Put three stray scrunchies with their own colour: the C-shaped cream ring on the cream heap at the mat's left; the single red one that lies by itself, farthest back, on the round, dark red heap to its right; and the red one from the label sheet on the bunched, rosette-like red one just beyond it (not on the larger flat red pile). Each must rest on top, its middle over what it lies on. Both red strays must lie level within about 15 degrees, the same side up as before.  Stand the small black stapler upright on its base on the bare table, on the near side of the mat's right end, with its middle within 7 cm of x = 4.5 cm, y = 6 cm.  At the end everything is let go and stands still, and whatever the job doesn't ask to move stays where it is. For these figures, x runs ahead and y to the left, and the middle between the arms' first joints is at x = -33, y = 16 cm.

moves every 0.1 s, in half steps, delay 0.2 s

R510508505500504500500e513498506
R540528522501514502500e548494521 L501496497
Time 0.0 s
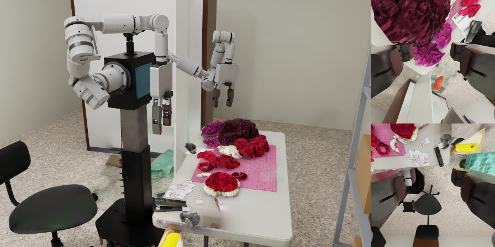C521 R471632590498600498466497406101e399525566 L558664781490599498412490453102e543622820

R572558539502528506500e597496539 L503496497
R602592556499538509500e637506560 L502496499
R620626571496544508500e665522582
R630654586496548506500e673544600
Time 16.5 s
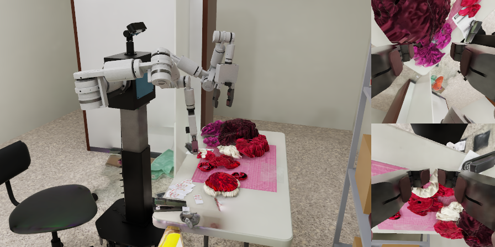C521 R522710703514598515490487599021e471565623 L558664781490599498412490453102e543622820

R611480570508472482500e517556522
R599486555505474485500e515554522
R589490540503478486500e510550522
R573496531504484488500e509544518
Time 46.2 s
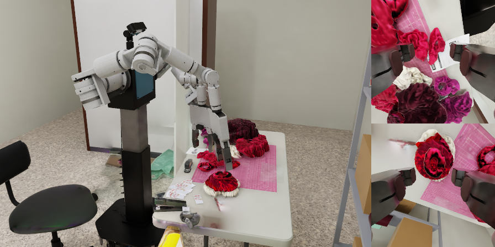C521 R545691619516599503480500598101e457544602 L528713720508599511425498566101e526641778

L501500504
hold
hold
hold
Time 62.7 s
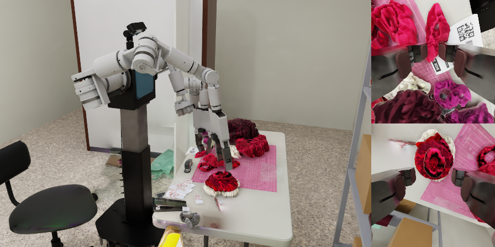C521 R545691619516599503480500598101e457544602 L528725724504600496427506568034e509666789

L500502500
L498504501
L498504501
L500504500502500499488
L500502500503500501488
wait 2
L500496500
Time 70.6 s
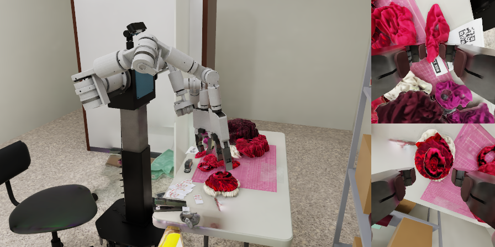C521 R545691619516599503480500598101e457544602 L528725723505600496427506568041e508666787

L498500494
L498500494
L499502496
L498502494
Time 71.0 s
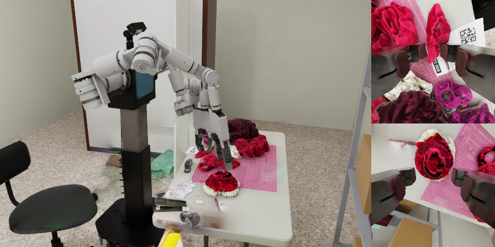C521 R545691619516599503480500598101e457544602 L528725722505600497427506568041e508666786

L499500496
L499496498
L499492498
L499494498
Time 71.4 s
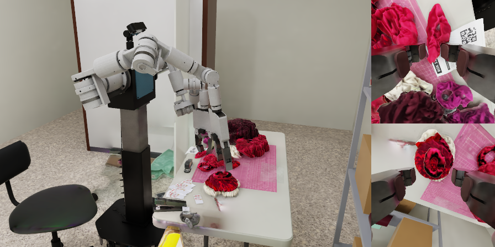C521 R545691619516599503480500598101e457544602 L528725721505600497427506568041e508666786

hold
hold
hold
hold
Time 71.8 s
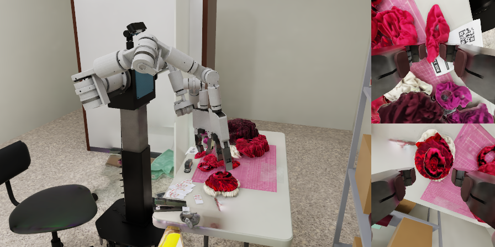C521 R545691619516599503480500598101e457544602 L527725721504600497427505568041e508666785

L501504502501500502500
L503508503
L503506501
L500504500503498501500
L500502500503500503500
L498502501
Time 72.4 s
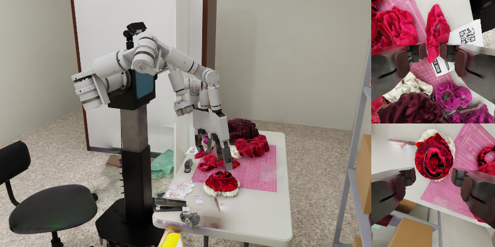C521 R545691619516599503480500598101e457544602 L527725721504600497427504568041e508665785

hold
L499504503500500500494
L499504503500500500494
L496502501
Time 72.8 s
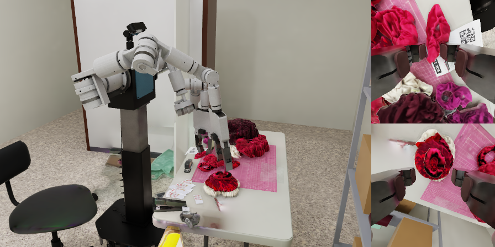C521 R545691619516599503480500598101e457544602 L527725721502600498427503568032e508665785

L496502501
L497502503500500500488
L497502503500500500487
L499502503
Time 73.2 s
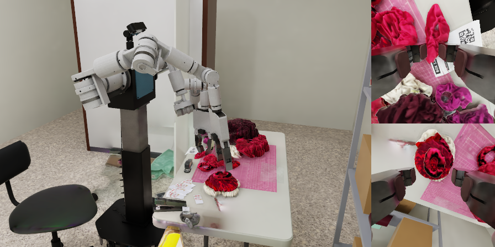C521 R545691619516599503480500598101e457544602 L527725721503600498426504568022e508665785

hold
L498496501
L500492500
L500488500e510490498
L500486500
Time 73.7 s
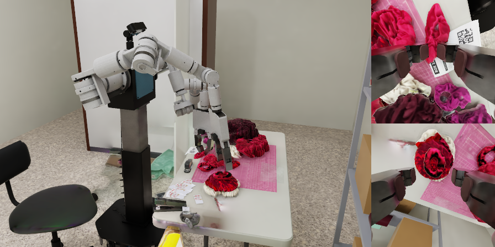C521 R545691619516599503480500598101e457544602 L526725722502600498427503568022e508665785

L502494499
hold
hold
hold
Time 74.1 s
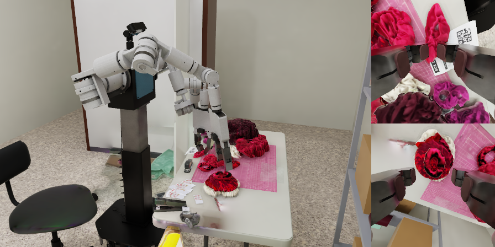C521 R545691619516599503480500598101e457544602 L526724722502600498427502568022e509664784

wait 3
L503488497501496502500
L504478494501492502500
L508476488500490500500
L509478484500488500500
L511480483500484500500
L512484481500482500500e519476487
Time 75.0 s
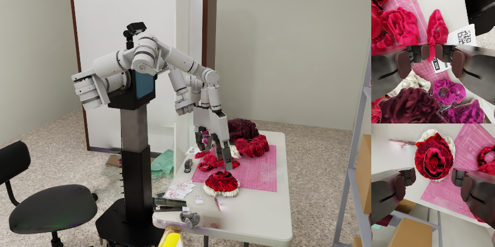C521 R545691619516599503480500598101e457544602 L527720720501600499422502562021e510662781

L500500500500500500500
L500500500500500500500
L500500496501494502500
hold
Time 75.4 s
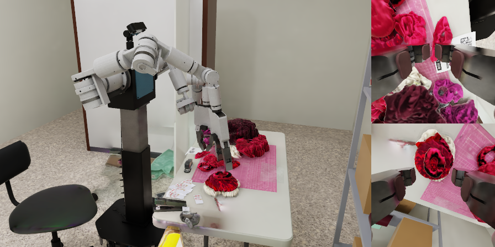C521 R545691619516599503480500598101e457544602 L528718719501600500418501557022e512659779

hold
hold
hold
L498504507499506498540
L498506511499512496540
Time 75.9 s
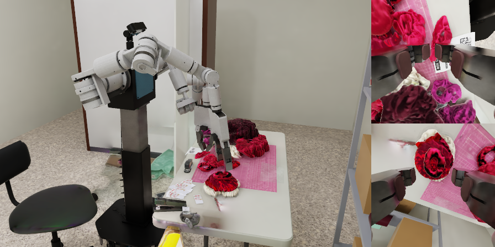C521 R545691619516599503480500598101e457544602 L528718718501600499418502557036e512660780

L499504509499510498520
L497506510499508498476
L499506509499510498470e509504524
L497506510499510498507e508504523
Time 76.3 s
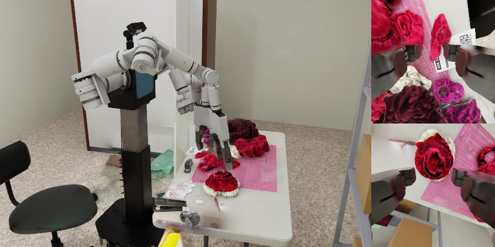C521 R545691619516599503480500598101e457544602 L528719720503600498422503563035e512660782

L502504510499506498500
L500506504500502500506
L501508502500502500505
L500508500
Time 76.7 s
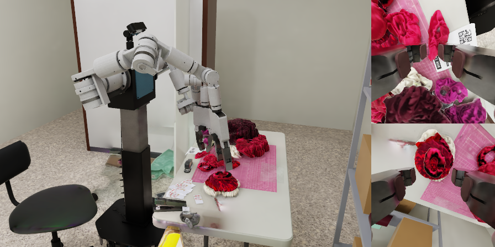C521 R545691619516599503480500598101e457544602 L528720721503600497425504566042e513661785

L500508500
L498506501
L501506502
L500506500
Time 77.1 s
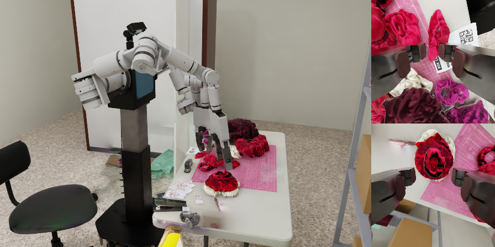C521 R545691619516599503480500598101e457544602 L528721721503600497425505567043e513662786

L500504500
L500504500
L500504500e489508498
L500504500e488510496
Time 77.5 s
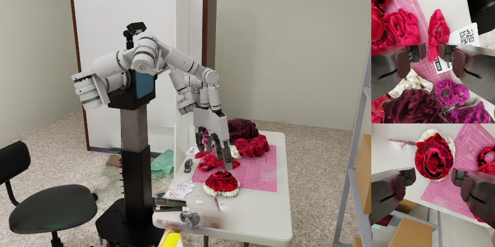C521 R545691619516599503480500598101e457544602 L528722721504600497426505567042e512662786

L497504499
L498504501
L500506500
L500506500
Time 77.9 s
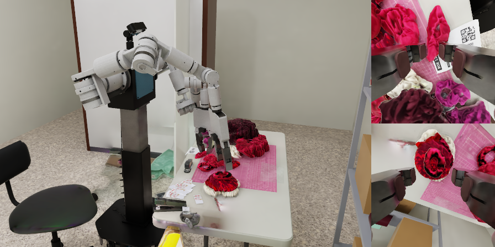C521 R545691619516599503480500598101e457544602 L528723721504600497426505567042e511663786

L501504502
hold
hold
hold
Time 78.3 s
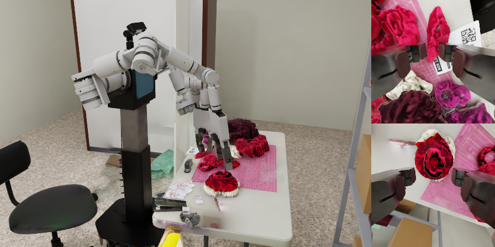C521 R545691619516599503480500598101e457544602 L528724721503600497426504567042e511663786

hold
L501500504501502502500
L500502506503502503500
L501502504
L501504502
L500506500
L500506500
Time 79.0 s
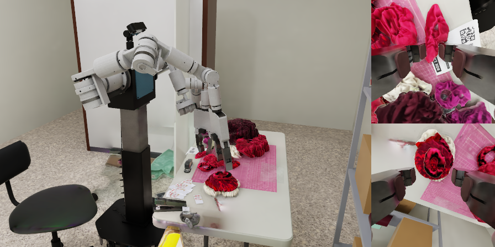C521 R545691619516599503480500598101e457544602 L528724722502600498426503567042e511663787

L500504500500500500495
L499504503
L499506503
L498506501
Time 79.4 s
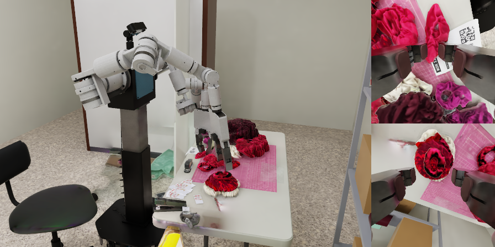C521 R545691619516599503480500598101e457544602 L528725721502600498426503567037e511663787

L498506501500500500495
L499506503500500500495
L498502505500500500494
L497498503500500500490
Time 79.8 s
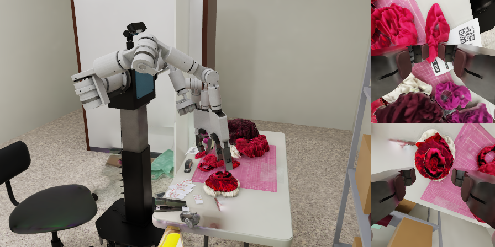C521 R545691619516599503480500598101e457544602 L527725722502600498426503567027e511664787

hold
hold
L500496500
L499492503
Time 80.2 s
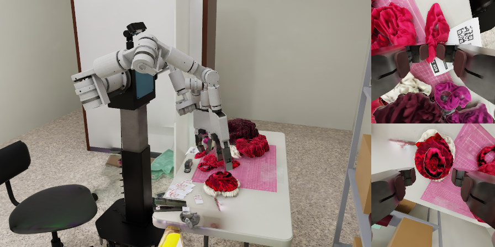C521 R545691619516599503480500598101e457544602 L527725722502600498426503567022e511664787

L501488502
L500486500
L499490498
hold
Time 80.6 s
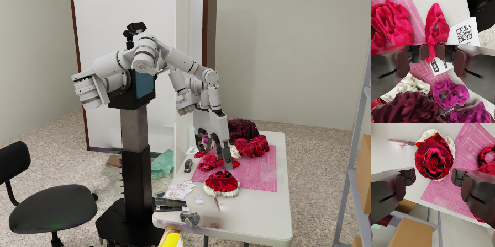C521 R545691619516599503480500598101e457544602 L527724724502600500426502568022e511664787

hold
hold
hold
L502500499497500499523
L504500499497502497523
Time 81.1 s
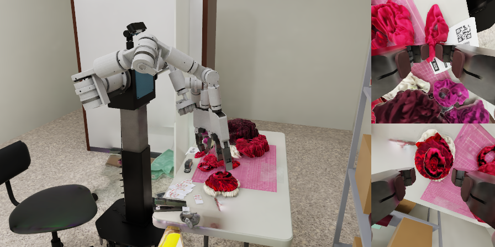C521 R545691619516599503480500598101e457544602 L527724724502600499426502568022e511664787

L502506499499502498505
L500510500
L500506500
L500506500
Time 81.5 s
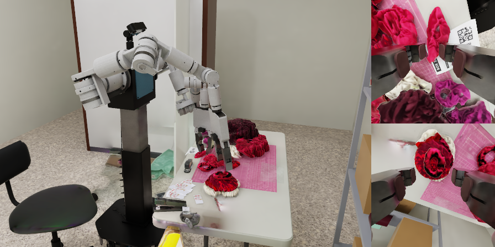C521 R545691619516599503480500598101e457544602 L527723722503600497427504568044e511664787

L500508500
L500504500
L500502500e489506493
L500504500501500502500e492502490
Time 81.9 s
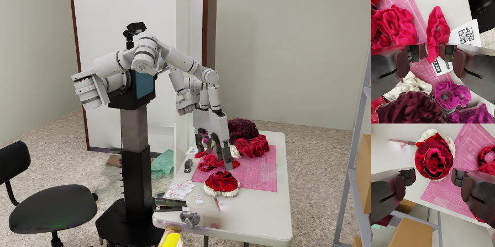C521 R545691619516599503480500598101e457544602 L527724722503600497427505568044e510664787

L498504501501500504494
L500502500501500502494
L500502500
L500502500
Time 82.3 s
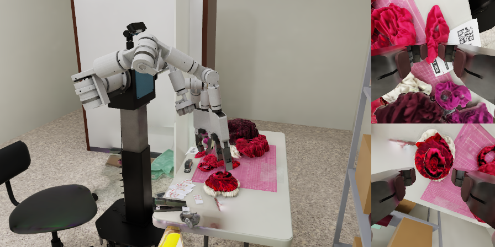C521 R545691619516599503480500598101e457544602 L527725722502600498427503568035e510665787

L498504501499500498495
L498504501499500498495
L495502504500500500496
L497498503500500500491
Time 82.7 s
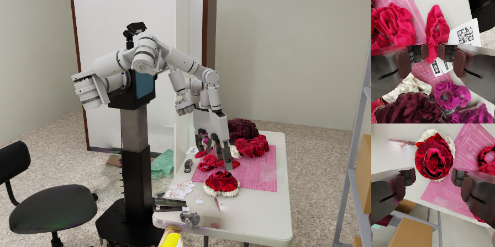C521 R545691619516599503480500598101e457544602 L527725722503600497427504568031e509665787

hold
hold
L500496500
L500492500
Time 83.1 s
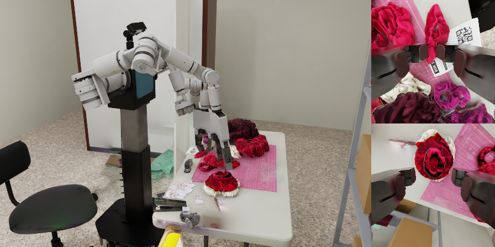C521 R545691619516599503480500598101e457544602 L527725723503600498426503568023e509665787

L500490500
L500486500
L500492500
hold
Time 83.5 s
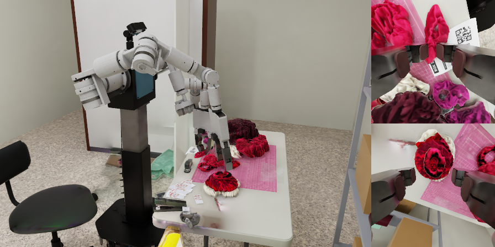C521 R545691619516599503480500598101e457544602 L527725725502600499427502568022e509665787

hold
hold
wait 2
L500496500500500500512
L499492498500500500512
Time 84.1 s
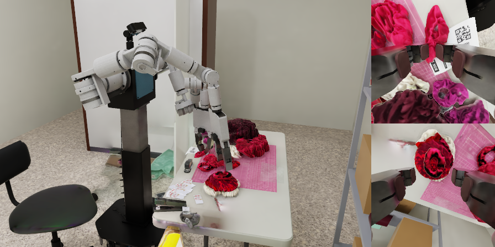C521 R545691619516599503480500598101e457544602 L527724725502600499427502568022e510665786

L500482500
L500476504
L500476506498498501500
L500478506498496501500
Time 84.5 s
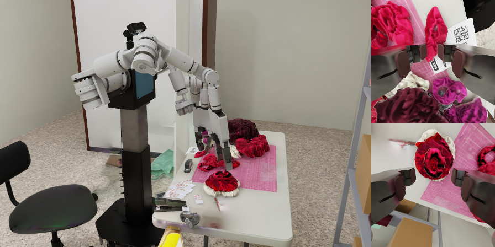C521 R545691619516599503480500598101e457544602 L527721725502600499427502568033e510664785

L500486506501480502500
L500494504501466502500
L498498505501464502500
L496500508501464502500e499500498
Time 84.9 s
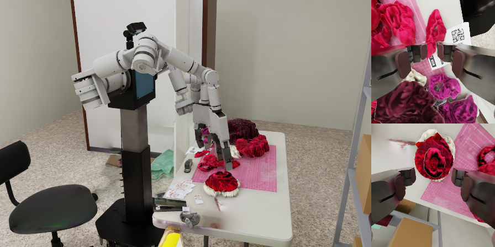C521 R545691619516599503480500598101e457544602 L527717726502600498418503557034e509663783

L498500507501464502500e503498503
L500498504501466502500
L498500507501464502500
L498500507501464502500
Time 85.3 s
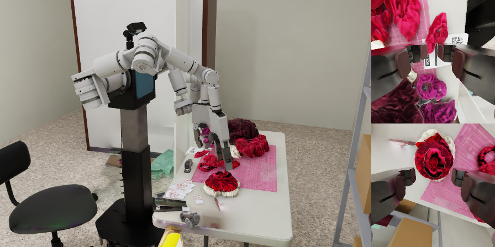C521 R545691619516599503480500598101e457544602 L527717728501600500404501528034e507664782

L496502508501464502500e504500505
L496500508501464502500e510498509
L502500510501466502500
L501500508501466502500
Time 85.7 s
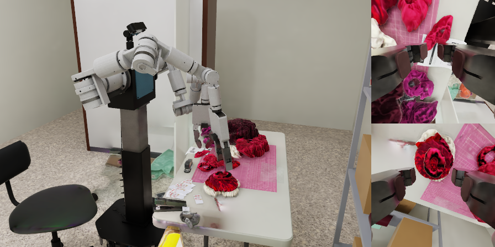C521 R545691619516599503480500598101e457544602 L526717729499600501400499500034e505665781

L498500507501464502500
L498500507501464502500e504500505
L496500508501464502500e510498511
L500502511503464501500
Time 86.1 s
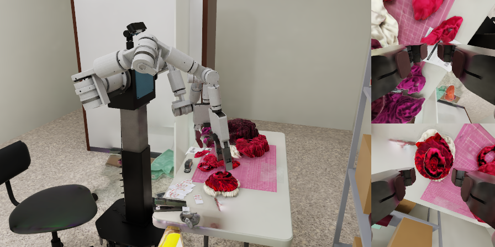C521 R545691619516599503480500598101e457544602 L525717731497600501404497471034e504666780

L498502507501464502500
L498502505501464502500
L498504505501468502500e506502511
L498506505501470502500e511502519
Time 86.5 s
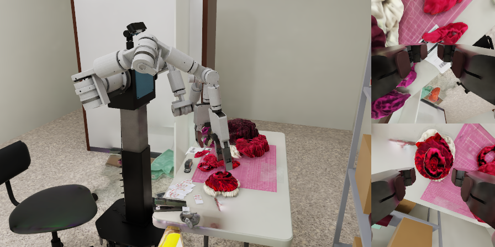C521 R545691619516599503480500598101e457544602 L526717732496600501416497446034e504666781

L503508508501484502500
L501510502
L501508502
L501508502e517498522
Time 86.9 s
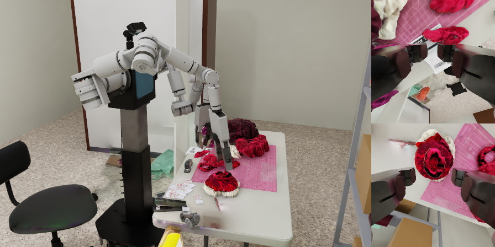C521 R545691619516599503480500598101e457544602 L526718733495600500422496437034e504667783

L500508500e520498525
L502508506
L501506502
L501504502
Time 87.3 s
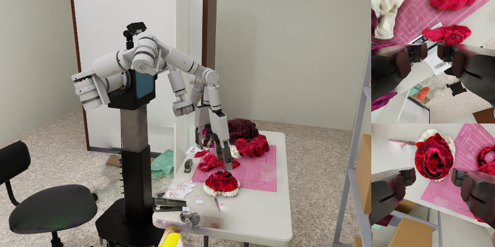C521 R545691619516599503480500598101e457544602 L525721733494600500422496437034e506667786

L500504500e512498515
L500506500e515496518
L501506504
L501504502
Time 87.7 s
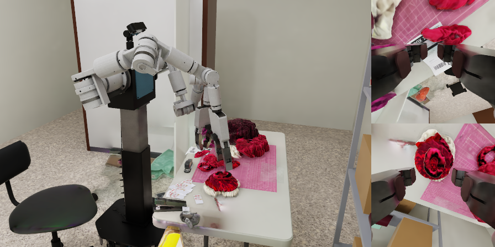C521 R545691619516599503480500598101e457544602 L525722733494600501422496437034e507667788

L500504500
L500504500
L500504500
L500506500e509498512
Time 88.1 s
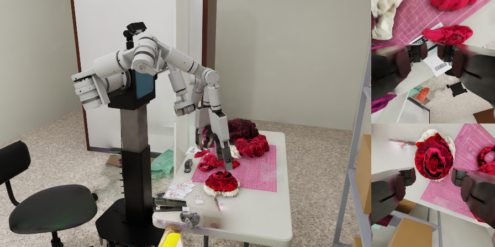C521 R545691619516599503480500598101e457544602 L525722733495600500422496438034e508667789

L500506500e511498513
L503504501
L503504501
hold
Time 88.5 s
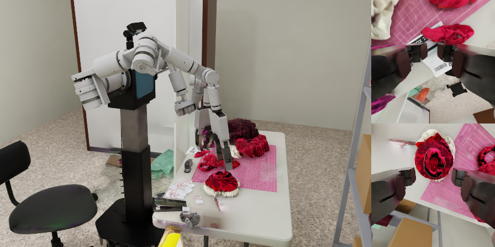C521 R545691619516599503480500598101e457544602 L525723733494600500422496438034e509667790

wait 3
L500502500
L500506500
L500506500
L498504501
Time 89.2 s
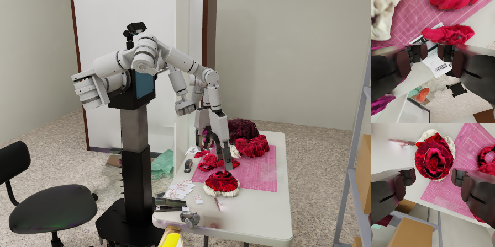C521 R545691619516599503480500598101e457544602 L526724733495600500422496437034e509667791

hold
L500504500
L499502498500500500509
L497500497500500500509
L497498497
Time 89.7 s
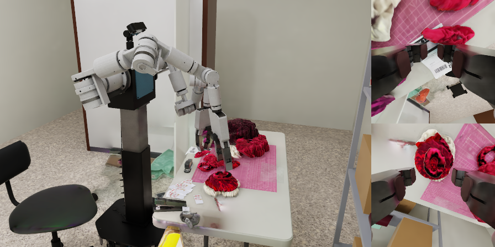C521 R545691619516599503480500598101e457544602 L526724733495600500422496437040e509667791

L497498497502500499506
L496498495501500497505
L497500497e507496506
Le510496509
